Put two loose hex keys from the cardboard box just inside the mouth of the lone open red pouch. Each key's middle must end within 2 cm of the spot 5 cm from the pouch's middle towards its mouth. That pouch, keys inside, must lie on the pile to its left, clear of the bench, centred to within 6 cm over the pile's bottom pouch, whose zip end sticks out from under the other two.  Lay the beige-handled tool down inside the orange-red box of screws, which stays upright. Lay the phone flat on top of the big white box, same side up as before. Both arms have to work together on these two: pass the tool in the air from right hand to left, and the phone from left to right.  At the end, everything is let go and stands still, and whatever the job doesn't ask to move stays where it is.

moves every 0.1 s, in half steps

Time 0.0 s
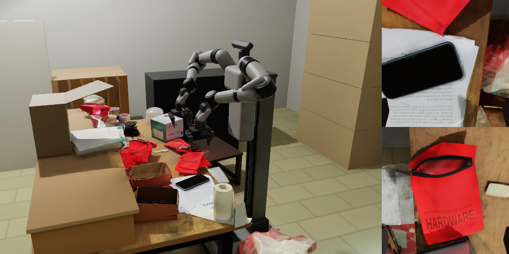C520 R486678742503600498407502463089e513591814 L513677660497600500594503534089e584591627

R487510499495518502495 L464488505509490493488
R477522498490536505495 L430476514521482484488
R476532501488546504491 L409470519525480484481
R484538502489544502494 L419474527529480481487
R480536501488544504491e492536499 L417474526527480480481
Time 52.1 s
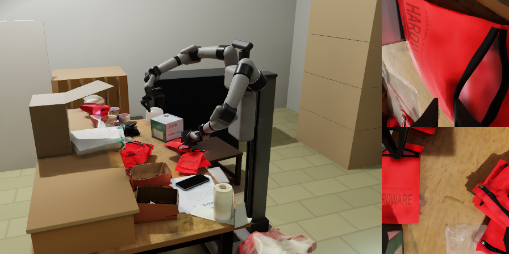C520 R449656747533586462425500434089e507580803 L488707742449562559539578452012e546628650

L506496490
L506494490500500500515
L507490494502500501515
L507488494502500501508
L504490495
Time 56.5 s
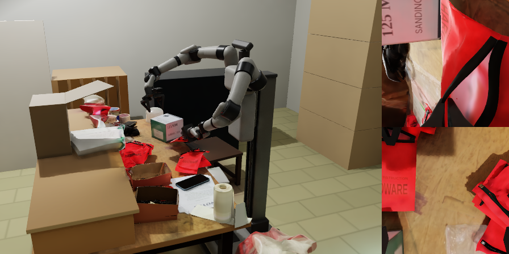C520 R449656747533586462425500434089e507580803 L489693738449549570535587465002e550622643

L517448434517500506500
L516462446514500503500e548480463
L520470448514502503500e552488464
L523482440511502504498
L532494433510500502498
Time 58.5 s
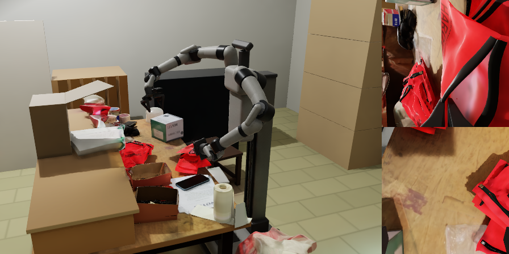C520 R449656747533586462425500434089e507580803 L506693689448536578532592479002e585619627

L504492495505502504498
L503492497505502504498
L506494500
L507494498
L508494497
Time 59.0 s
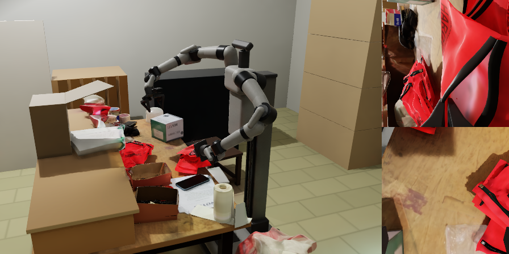C520 R449656747533586462425500434089e507580803 L506694687448534578531593479002e587622627

L505494498e521516502
L504494501e516512502
L505494508
L505490510
L503490510
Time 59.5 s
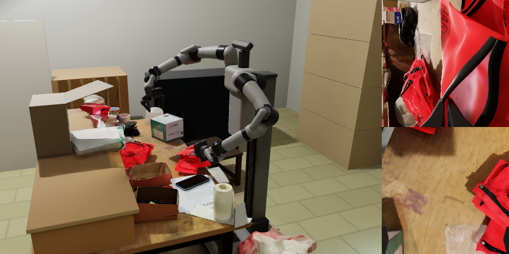C520 R449656747533586462425500434089e507580803 L506694686448534578530593480002e589624628

L503490510
L502492507
L499494504
L499496502
hold
L498496499
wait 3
L500504500
L500508500
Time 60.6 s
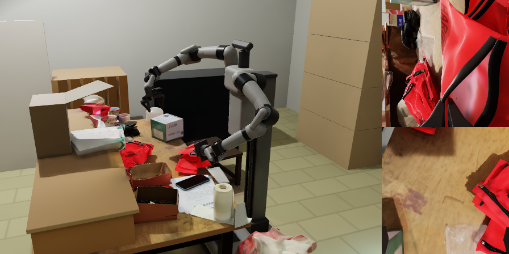C520 R449656747533586462425500434089e507580803 L507693687448533579530593480002e590624628

L500514500
L500512500e515526506
L501514498e519530507
L505518504
L508520507
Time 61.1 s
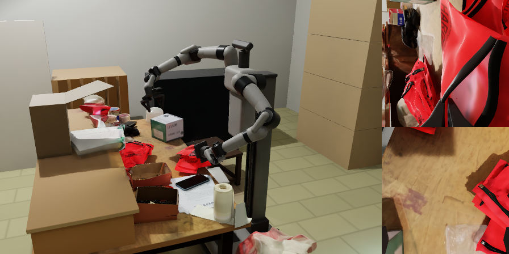C520 R449656747533586462425500434089e507580803 L506695687448532579529594481002e592628629

L504516501
L502514501e515526510
L503520497e519532512
L506526500
L506522502
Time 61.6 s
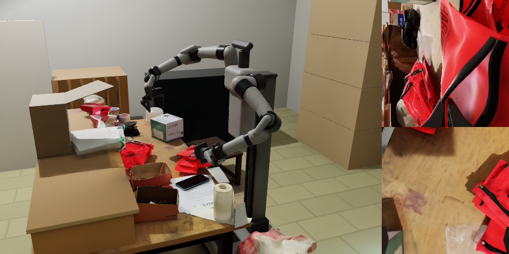C520 R449656747533586462425500434089e507580803 L506696687448531579528594482002e594633630

L504520501
L504522500e514528514
L500500500500500500498
L500500500
hold
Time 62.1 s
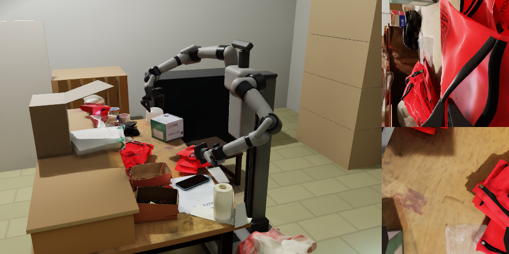C520 R449656747533586462425500434089e507580803 L506697687448530580528594482002e595636632

L500506496
L499506497498500499530
L499506497498500499530
L500506496498500499522e493494497
L499506497e493494497
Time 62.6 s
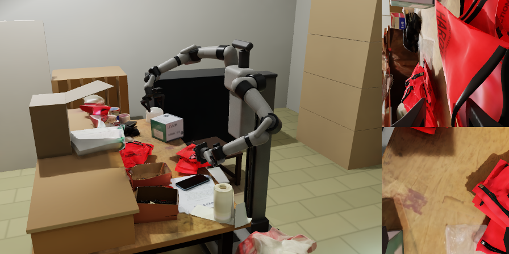C520 R449656747533586462425500434089e507580803 L506696688449530580528594482031e595635632

L498504495
L497502492
L500502496
hold
hold
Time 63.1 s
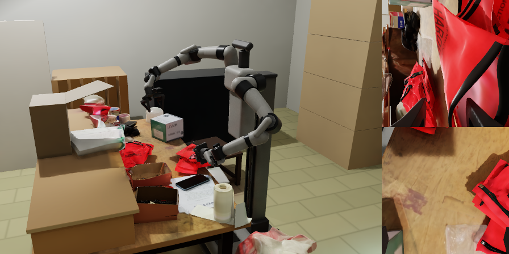C520 R449656747533586462425500434089e507580803 L506697687448531580528594481031e595635631

hold
hold
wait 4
L511494483
L521486467
L529478447497496497500
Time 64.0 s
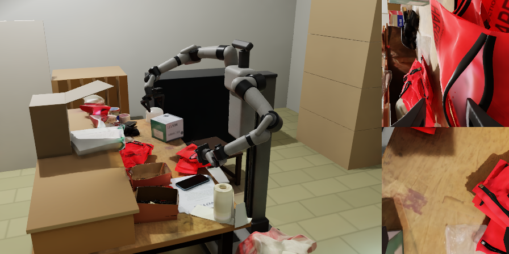C520 R449656747533586462425500434089e507580803 L508697684448531580528594481031e595632630

L527468435496494494500e528446478
L491460441485482484500e520428476
L465466457475470469500
L453464471473466464500
L438454459468464466500
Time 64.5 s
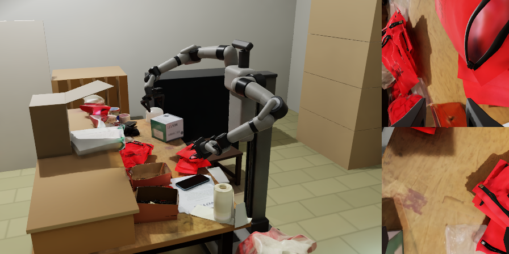C520 R449656747533586462425500434089e507580803 L504689670441552561550584477031e598614625

L432462455471464463500
L435470462478466462500
L430484465483464461500
L425488471488466459500
L420496469495466457496
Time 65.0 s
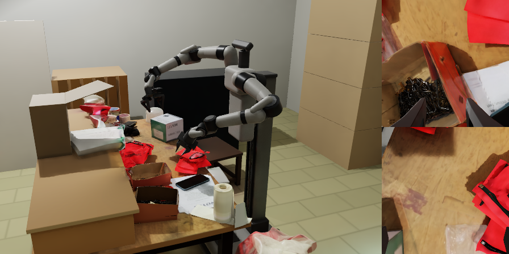C520 R449656747533586462425500434089e507580803 L485685656455585525586550486030e589613624

L414502461497462458500e413560516
L413506460497462458495e393550523
L413500471498466456500
L411502470497466458500
L415506472496466460500
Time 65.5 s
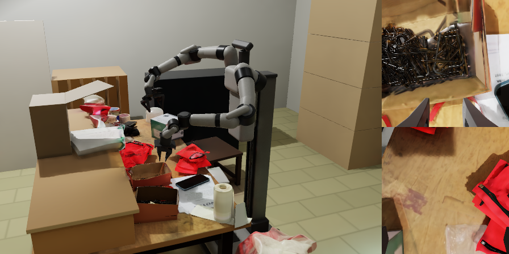C520 R449656747533586462425500434089e507580803 L466689641487599509597511519025e564624632

L438536489500476472500
L457562505502488484500
L483550511504496491500e458506531
L496520511e483496511
L493490506
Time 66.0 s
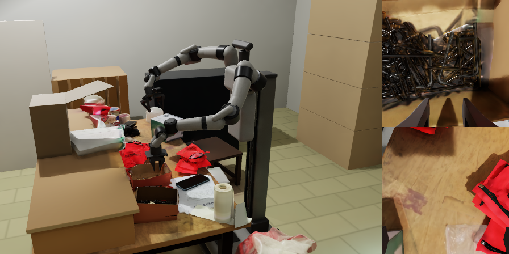C520 R449656747533586462425500434089e507580803 L460700640500600508596498529025e549626641

L489484500
L494492504
L497496507
L497496507
L498498506
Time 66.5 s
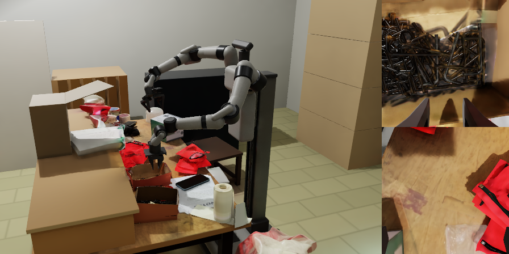C520 R449656747533586462425500434089e507580803 L459698640498600509596499529025e549626641

hold
hold
L503526525480510501491
L505552549463522503491
L505576560467522502493
L503582542478514502500
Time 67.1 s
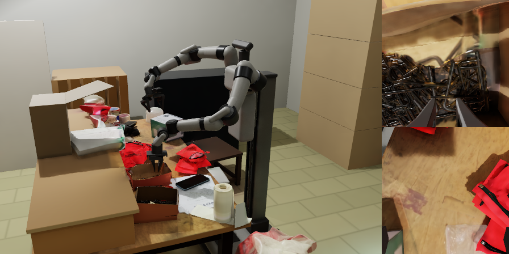C520 R449656747533586462425500434089e507580803 L459707649495599489599506515015e547629644

L504550512489504502500
L508524497
L505506493
L501502492
L501502492
L503502493
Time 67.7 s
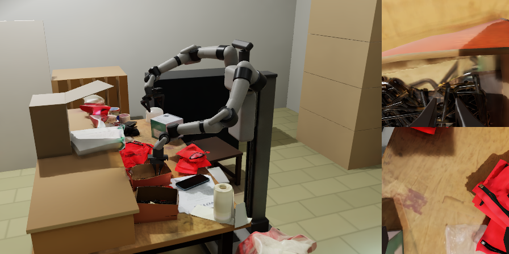C520 R449656747533586462425500434089e507580803 L459713651495599487599507513014e547632646

L501502492
L502502494
hold
hold
hold
L500508500
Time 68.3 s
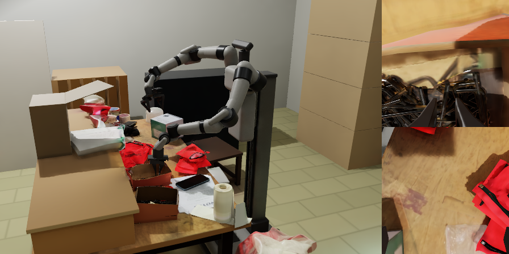C520 R449656747533586462425500434089e507580803 L460713650495599486599507514014e547632646

L501516498
L503518499
L502512507
L501514509501500498500
L500514506
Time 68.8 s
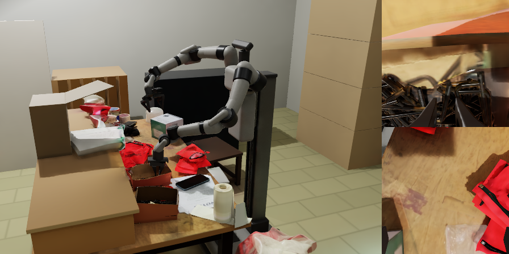C520 R449656747533586462425500434089e507580803 L460715648495599485599507515014e546632647

L502516507
L502514505
L502514505
L500510504
L500506506
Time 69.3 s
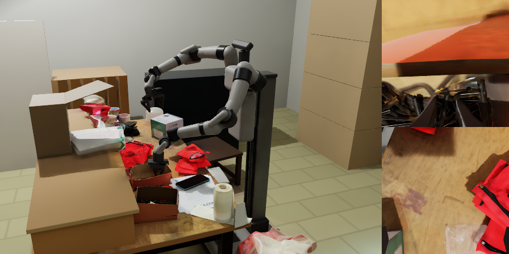C520 R449656747533586462425500434089e507580803 L460718648495599484599507516014e546633648

L500504506
L500504506
L500504506
L500502504
L502502505
L502502505
L500502504
hold
L503502503
L503502503
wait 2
L503504499
L503508499
L500500500
L500500500
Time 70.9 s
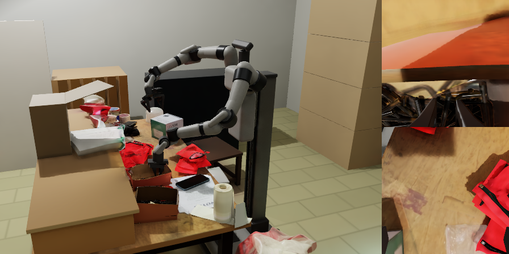C520 R449656747533586462425500434089e507580803 L460718648495599485599507515014e546634648

hold
hold
L500502500500500500485
L500502500500500500485
hold
hold
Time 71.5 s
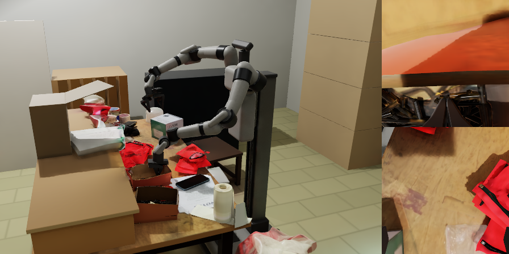C520 R449656747533586462425500434089e507580803 L460718649495599485599507515001e546633648

hold
hold
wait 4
L501460498
L503420499500504500497
L511390500499524502497
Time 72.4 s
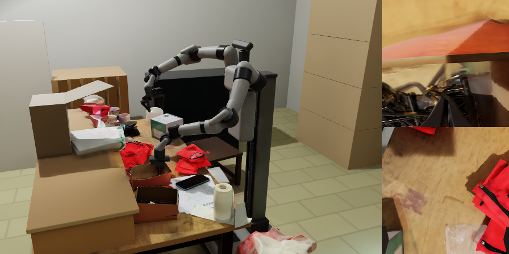C520 R449656747533586462425500434089e507580803 L462711651496599487599506511003e549631645

L512376492496538505497
L534408494497550503497
L551442502498556499497
L559466508499558497497
L558470511500558500497
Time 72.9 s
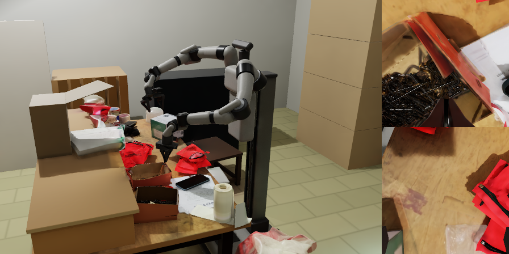C520 R449656747533586462425500434089e507580803 L472695654490599492593507463003e560617632

L553466512499558502497
L553466512499558504497
L555470513499560502497
L557472513499560502497
L554472514499560502497
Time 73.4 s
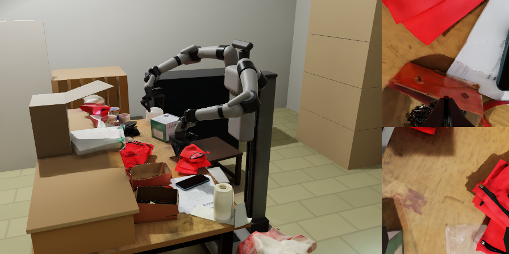C520 R449656747533586462425500434089e507580803 L486690660487599501560509420003e569607628

L556474517499560502497
L556478517499560502497
L557480520499560502497
L560484521499560502497
L562486524499562502497e516478498
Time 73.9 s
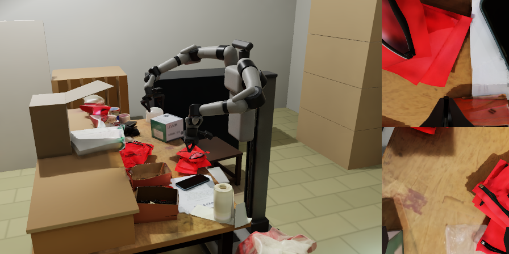C520 R449656747533586462425500434089e507580803 L502687667489599509508510401003e574603626

L564492522500560500497e516484498
L564492522500560500497
L563492524499560502497
L567498526500560500497
L540498518501534498497
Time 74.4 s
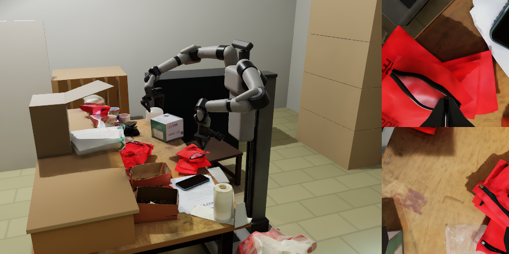C520 R449656747533586462425500434089e507580803 L517686673496599513459510410003e577603626

L511496504500508500497
L496496499
L493496495
L493494495
L493494495
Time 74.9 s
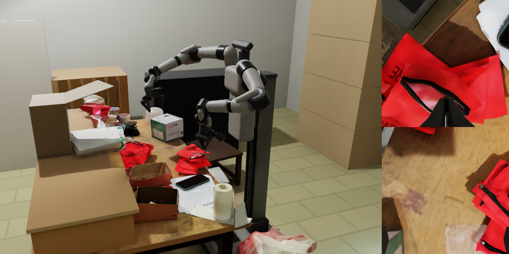C520 R449656747533586462425500434089e507580803 L520686674498599514455511411003e578604625

L495496496
L495496496
L496496499
hold
hold
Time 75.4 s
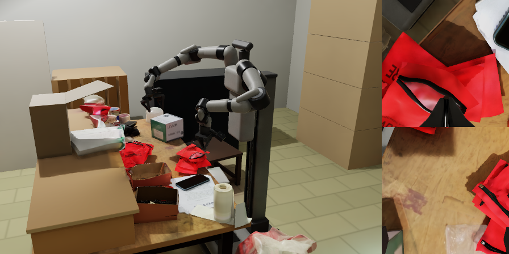C520 R449656747533586462425500434089e507580803 L519686673497599513455511411003e577603626

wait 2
L503510503492502488497
L504520506483502476497
L503524510481504471497
L498520510482504474497
L495518509482504474497
